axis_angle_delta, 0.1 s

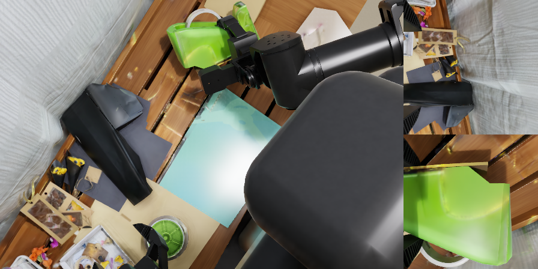R 356 -282 86, 58 -26 -77, 66 -39 64, 81. L 258 222 238, 80 -13 -59, -15 -99 1, 94. Camera 149 90 1193, 10 -14 -99, -80 -60 0

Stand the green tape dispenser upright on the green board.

right position: -1.2 0.5 -0.4; rotation: -0.50 -0.83 0.22 9.2; gripper: 4.0
